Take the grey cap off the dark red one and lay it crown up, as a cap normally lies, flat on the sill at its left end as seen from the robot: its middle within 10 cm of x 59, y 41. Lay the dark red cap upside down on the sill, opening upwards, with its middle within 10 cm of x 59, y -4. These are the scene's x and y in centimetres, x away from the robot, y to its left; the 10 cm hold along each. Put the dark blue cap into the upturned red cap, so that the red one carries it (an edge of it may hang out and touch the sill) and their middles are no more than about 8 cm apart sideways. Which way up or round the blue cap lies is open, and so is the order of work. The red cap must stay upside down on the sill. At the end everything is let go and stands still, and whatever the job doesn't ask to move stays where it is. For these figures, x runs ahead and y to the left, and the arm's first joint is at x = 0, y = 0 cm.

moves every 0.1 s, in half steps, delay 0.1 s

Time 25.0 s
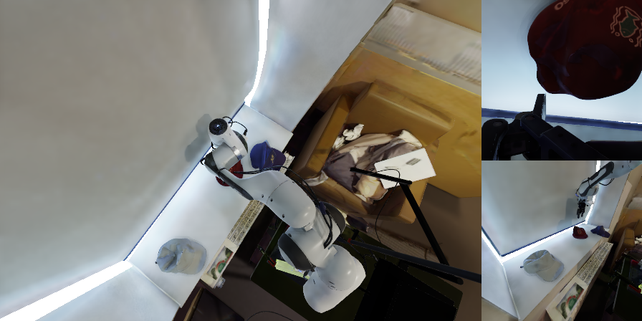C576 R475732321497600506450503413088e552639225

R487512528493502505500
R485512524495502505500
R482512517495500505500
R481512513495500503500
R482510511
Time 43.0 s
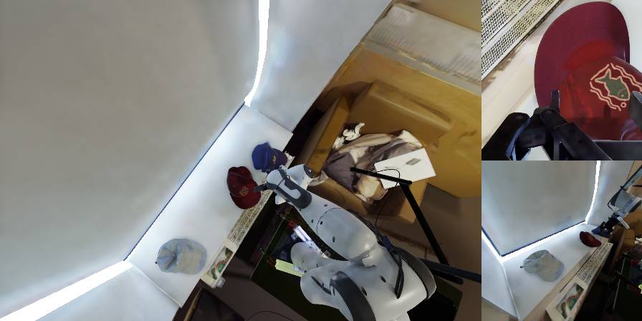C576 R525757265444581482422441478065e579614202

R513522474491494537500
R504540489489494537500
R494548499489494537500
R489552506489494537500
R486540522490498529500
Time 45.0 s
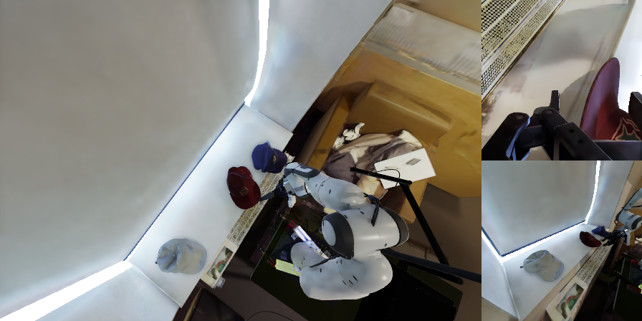C576 R529775253420549465456413480065e586631230

R497506516
R495506507
R494504501
R494500499
R496498499
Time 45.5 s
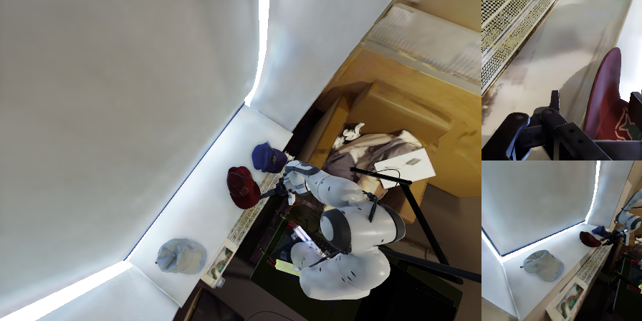C576 R529776256419547465457412482065e586633232

R500496500
R502496500
R502496500
R502496500
R502496498
R502496498
R500496498
R500496498
R500496498
R500496498
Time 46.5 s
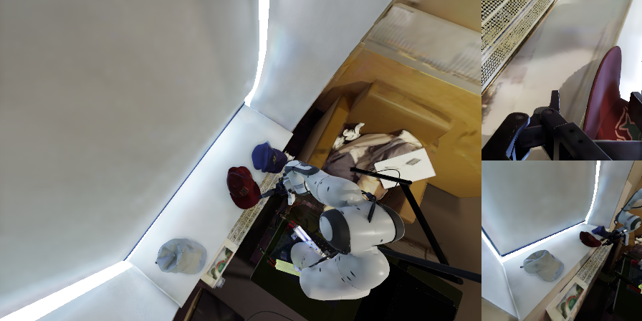C576 R529775256419547466457412481065e585633232

R501498496
R501498494
R501500494
hold
hold
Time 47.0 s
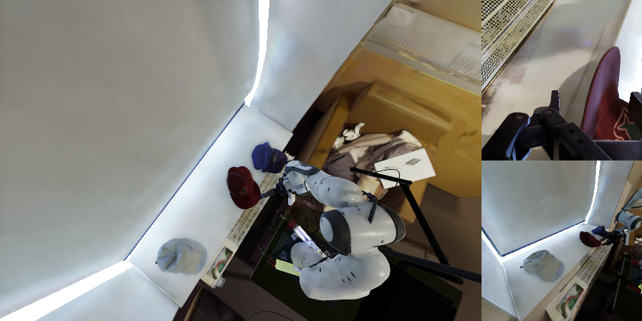C576 R529775256419547466457412481065e585633231

hold
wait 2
R485512493
R468522484
R454526477
R446528473500496498500
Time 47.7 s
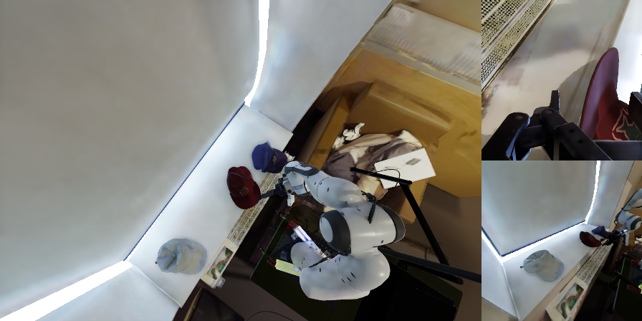C576 R527775254418546466457411482065e585633231

R444526473
R445524477
R462522487
R479520494
R498496502496500511484
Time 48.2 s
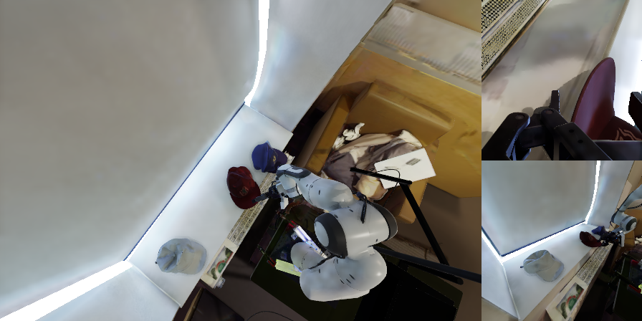C576 R518776250419547464457412482065e581633231

R509472508492502523484
R514450511485500538464
R522436514481500545474
R522456514485498536460
R517480509492496523460
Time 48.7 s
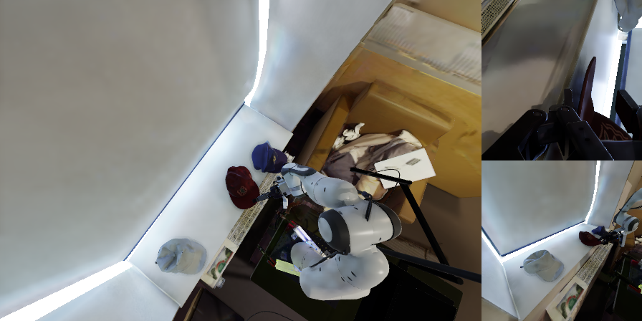C576 R518769250412532464470405488039e585634232

R507496503495494513467
R501500496497492507476
R501500496497492506485
R500500498497492506494
R500500500497494506500
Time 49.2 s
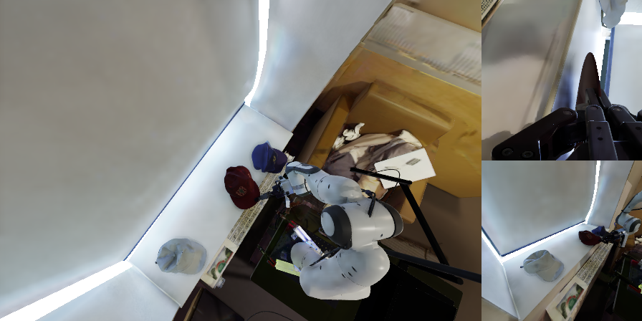C576 R520767251410526464476403490003e588636234

R502500502497496504500
hold
hold
R504498501
R504496501
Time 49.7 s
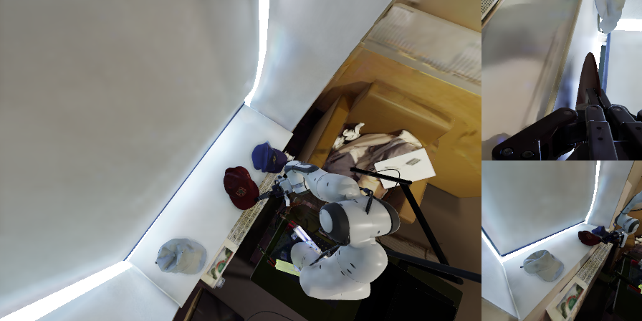C576 R519768251411524461478403490003e588638236

R502496500
hold
hold
hold
hold
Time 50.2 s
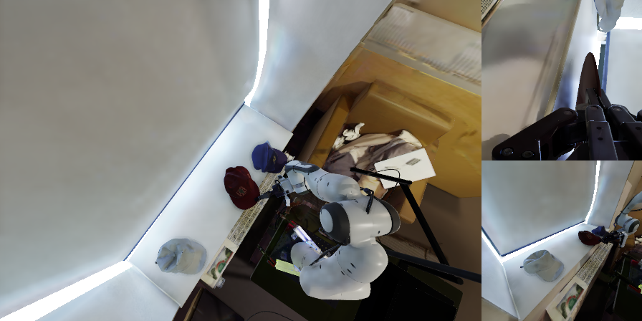C576 R520767251411524462478403491003e588637235

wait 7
R491458496
R483418493
R474396497491510502497
R467388502485518501497
R461394511479530504497
R458402516472538507497
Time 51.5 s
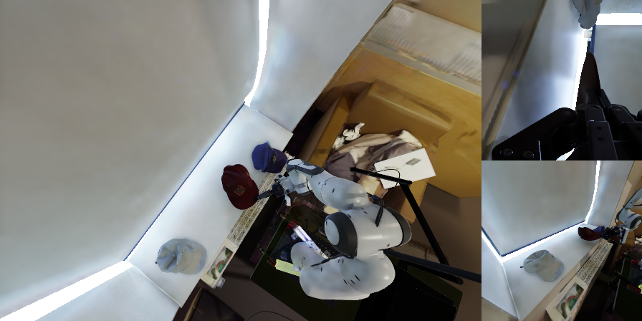C576 R516754252409520463480402496003e588630229

R457410520470542509497
R459416523468542510497
R461416525468544510497
R462416527468544510497
R462414527468544510497
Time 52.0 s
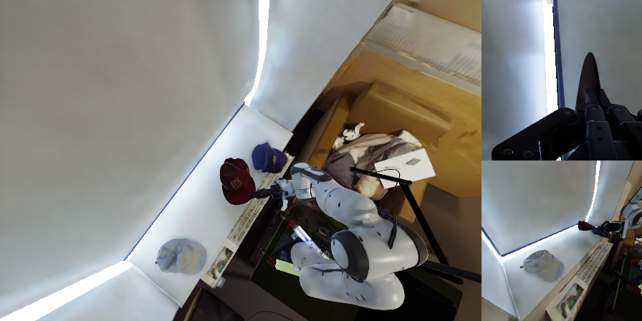C576 R508737256402509482487403520003e587622218

R464412528468544510497
R465410526466542508497
R465412524466542508497
R465412522468542508497
R463416522468542506497
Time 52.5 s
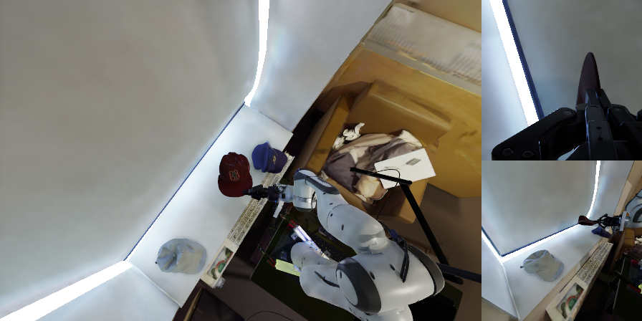C576 R500721261400500505502409542003e584614204

R477444514440530507497
R491472506411518509497
R501492504390510514497
R506504511381508518497
R504510513376508519497
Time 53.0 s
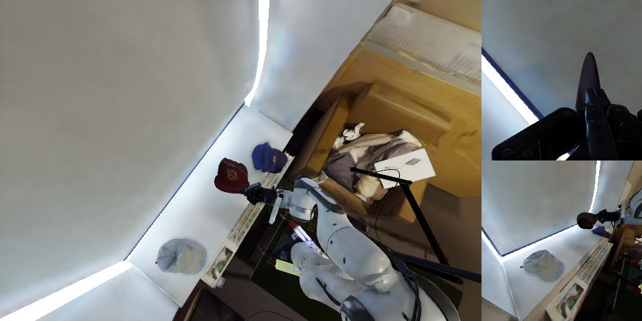C576 R496711261401498517514439578003e582610189

R503512515374508521497
R501510516374506521497
R501510516374506521497
R501510516372506520497
R499510514372506520497
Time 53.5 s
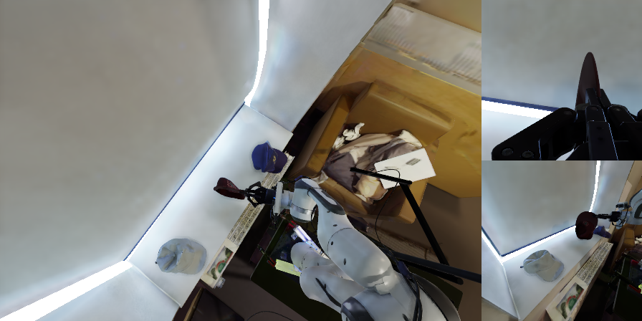C576 R497711261402498518517516597003e582610188

R499512514372506522497
R499512514372506522497
R485534526399506517497
R469556537425506510497
R452578548444506508497
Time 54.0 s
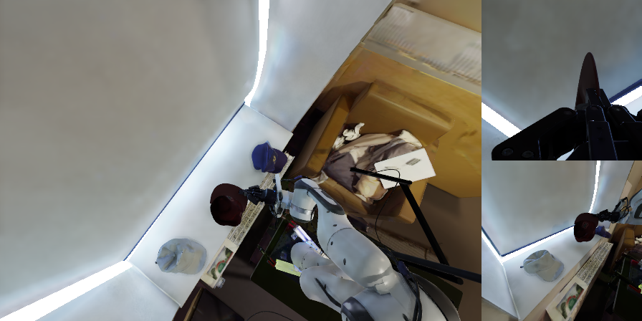C576 R496711261402498518510579560003e582610190

R456574549462506505497
R449584553467506504497
R446592559465506503497
R439596562463506503497
R435602563460506505497
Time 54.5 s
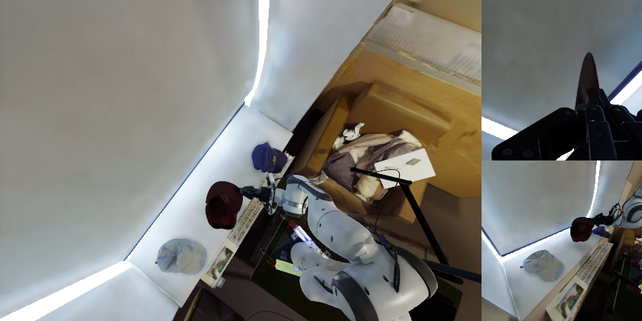C576 R490720265402498518506591540003e579615203

R431606562460506505498
R430608560460504505498
R430610560460504505498
R430610560458504504498
R434608559461506503498
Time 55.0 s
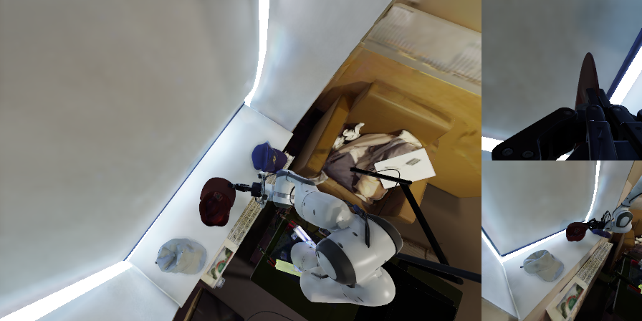C576 R480733272402498518501598519003e575625220

R446590549469506500498
R458586539478506500498
R467580532484506499498
R474576528486506497498
R479570525488506498498
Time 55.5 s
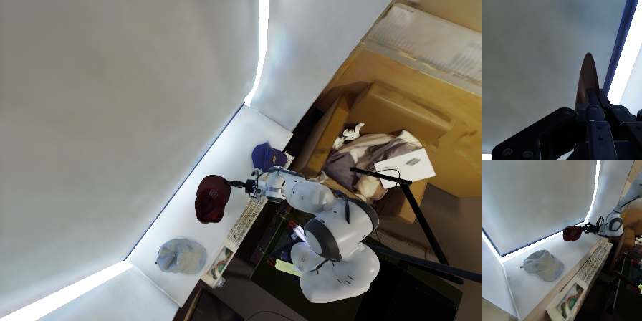C576 R474744277402497518498600505003e572635231

R482564521491506496498
R484558517493506495498
R487554514495504495498
R490554512495504495498
R490554512495504495498
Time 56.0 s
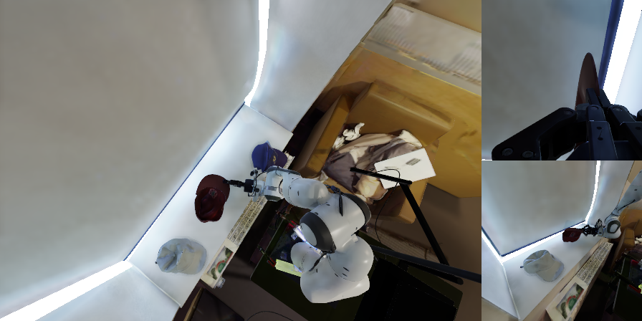C576 R472750278402497519498600502003e571640235

R492556511497504495498
R492552511497504495498
R492546509497504493498
R492540509499504494498
R494536509499504494498
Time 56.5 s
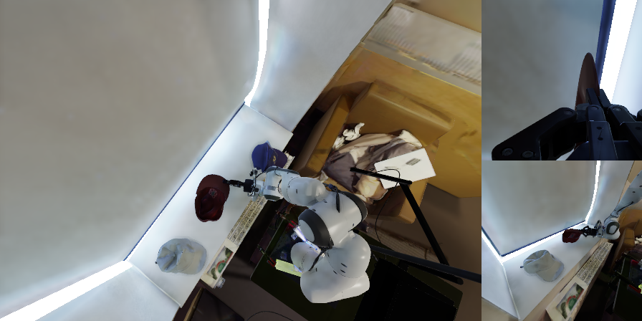C576 R472752279402498519498600500003e571642237

R494534509499504494498
R495536507499504494498
R495532507499504496498
R495524505
R497514504
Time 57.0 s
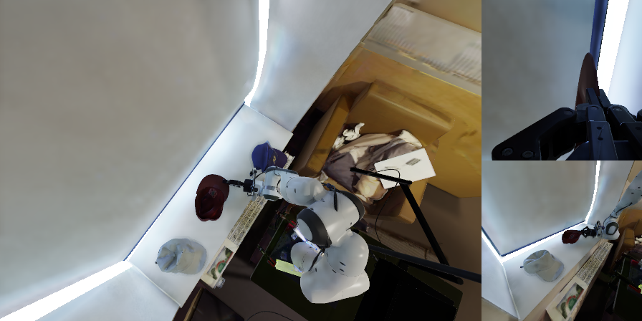C576 R471756279402499520499600500003e570644238

R499506504
hold
R502496502
R502494500
R502496498
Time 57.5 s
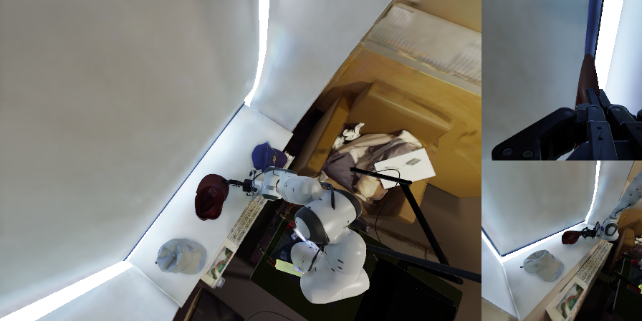C576 R471757280402500521500600500003e569645239

R502496498
R502496498
R502496498
R502496498
R502496498
R502496498
R502496498
R502496498
R503496496
R503496496
R503498496
R503498496
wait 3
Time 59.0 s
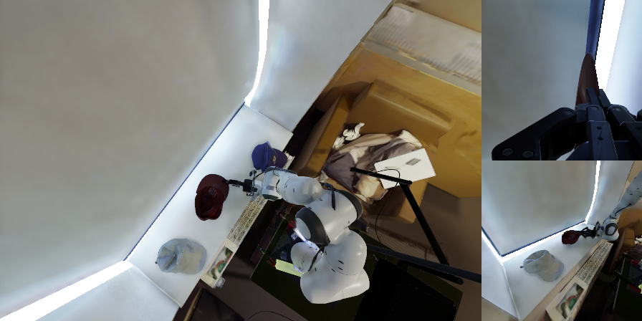C576 R471757280402500521500600500003e569645238

hold
hold
hold
R502510500497500483526
R504518499494502468526
R504524499490504455540
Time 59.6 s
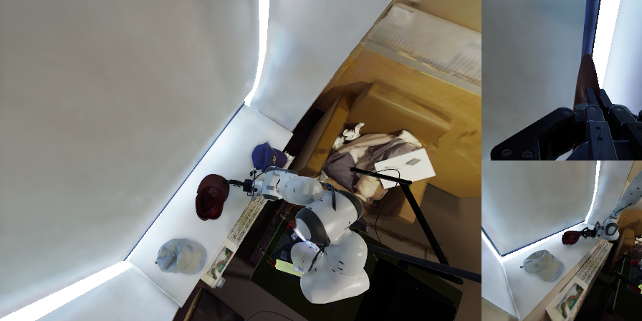C576 R472759280402504521504600500009e569644237

R499524494487504451535
R496530489485504450536
R496538487485506450527
R518530483489510463520
R536522480490512476512
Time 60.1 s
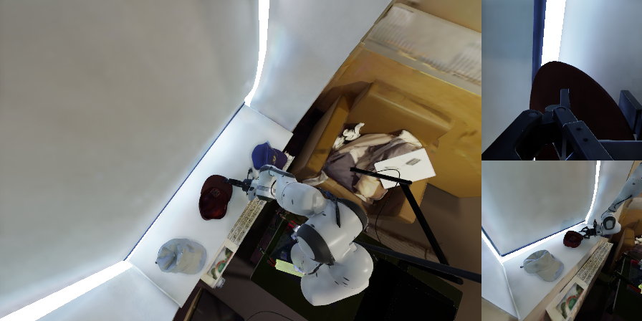C576 R474766280410536523535593492053e566635229

R561508477494514489500
R582498477495514495500
R579490480498512498500
R581480483502510500500
R581470483503508505500
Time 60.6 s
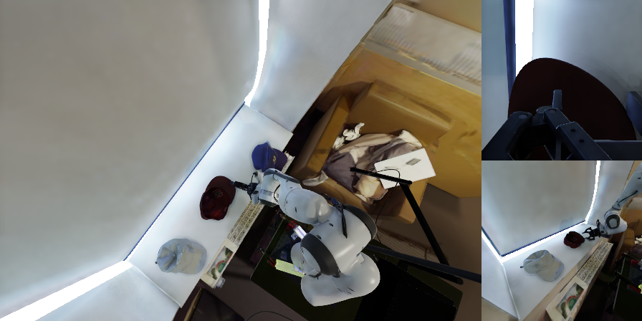C576 R486768276416546528544589485061e567629224

R583464479505506505500
R562468483505504507500
R563468481505502507500
R565468478505500507500
R574466475505500505500
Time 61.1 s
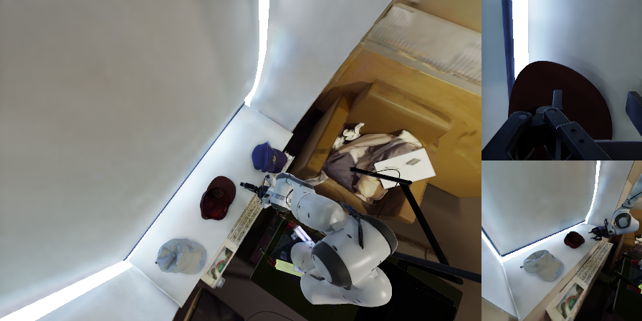C576 R502765274418547534543588482061e573623218

R559470481505498505500
R564468486505500507500
R567468488505500507500
R577468490504500509500
R584470500504502509500
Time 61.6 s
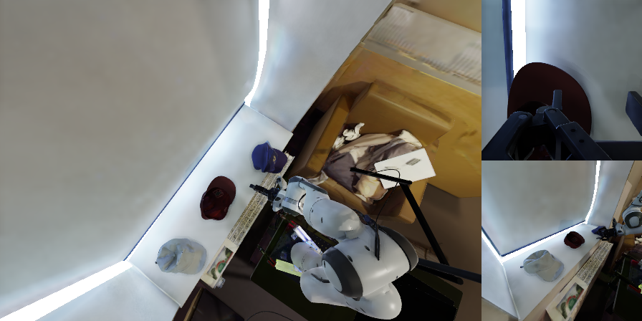C576 R516762271420547537543588481061e578619213

R586472508502504509500
R581476513502504509500
R575480522502504511500
R573484532502504511500
R570488538502504511500
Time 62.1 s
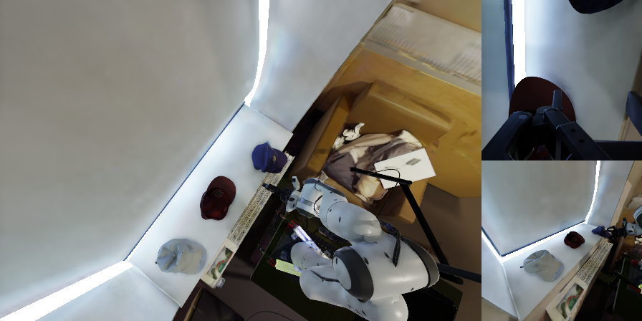C576 R534760273421545542541589480061e585617210

R568496548502504511500
R566502557502504511500
R565508565502504511500
R544514555502502511500
R544520557500502510500
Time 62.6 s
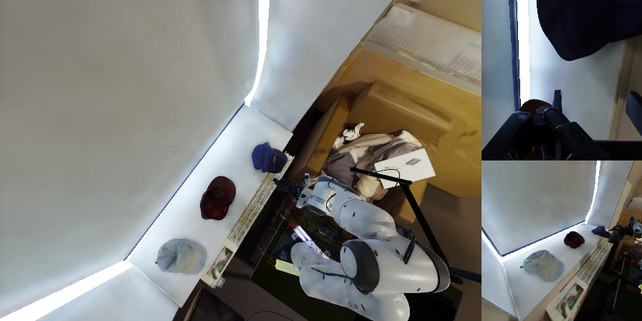C576 R549758281423542548537591480061e590618211

R547526562500502510500
R556526570500502510500
R544524557500500508500
R548528560502500509500
R549532562502500511500
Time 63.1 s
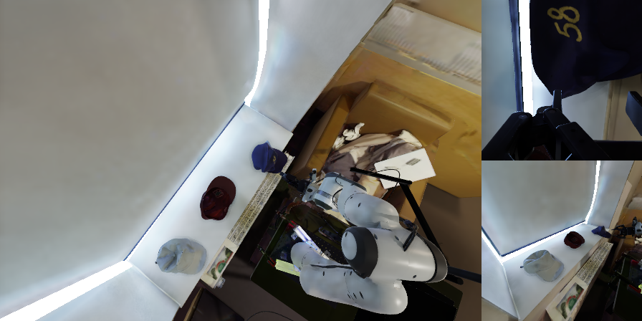C576 R560760290425540553534592479061e594621217

R556534572502502511500
R544534559500500510500
R541544563502500511500
R536552566504498513500
R537560570504498513500
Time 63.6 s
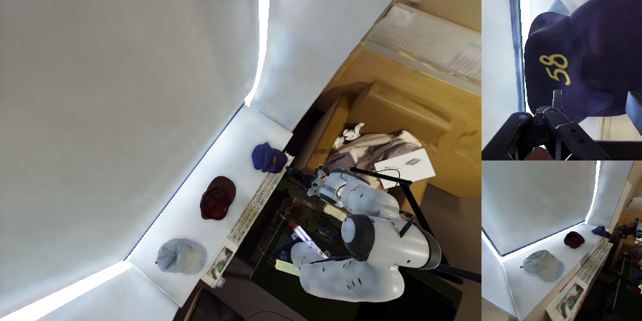C576 R569763300427537557530593479061e598627224

R530556559504498511500
R522558553504498511500
R515556548504498511500
R514550545504498511500
R510546543504498511500
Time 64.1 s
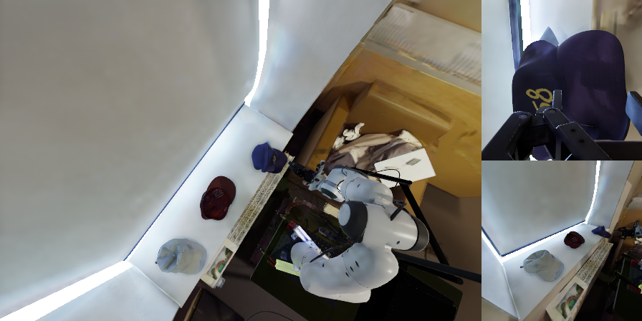C576 R575769308427532560526595480061e602635232

R514540543506498509500
R500500500500500500500
R500500500
R497494493
R499494496
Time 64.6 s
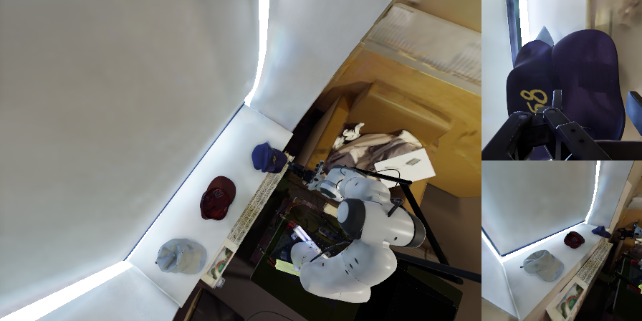C576 R574771308426532559525595480061e602637234

R499498496
R499500496
R498504498
R500504498
R500506498
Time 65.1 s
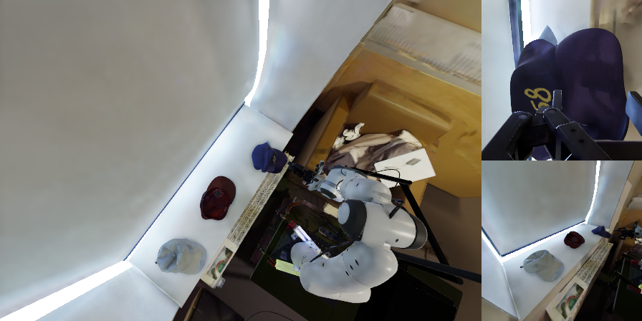C576 R574770308426532559525595480061e602636233

R500504498
R502516513498512498509
R503526527497522495509
R499534536495530495513
R493540539493532493506
R484540542495528493507
R477538545497522493500
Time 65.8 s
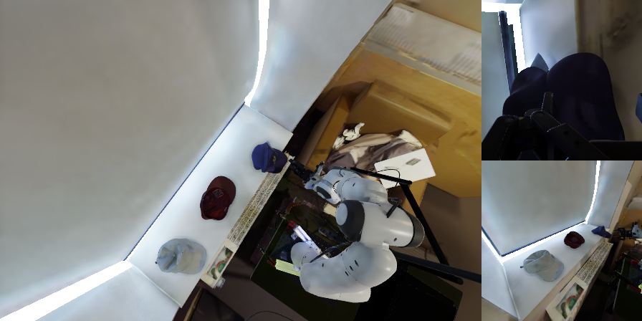C576 R576773313438536570523593473076e600636233

R471530543499512496500
R471526543501506496500
R475522544
R483520537
R485520534
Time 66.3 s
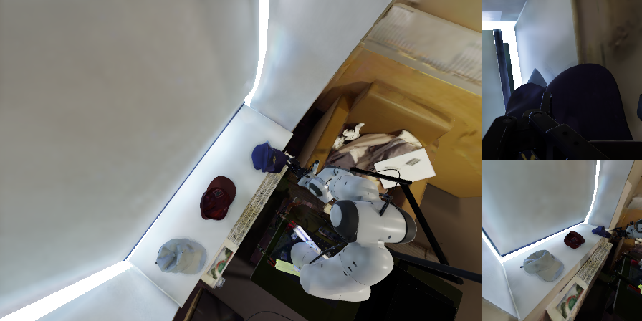C576 R572774318444538574522593470078e596637235

R484522530
R482522531
R480522531
R480522533
R480520531
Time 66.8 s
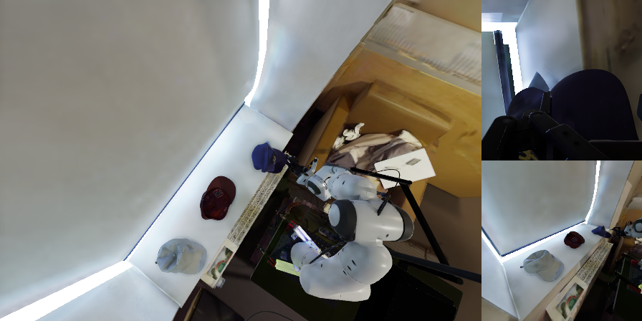C576 R571775321445538574522593470078e595637235

R485520526
R488520522
R490520519
R491520517
R491520517
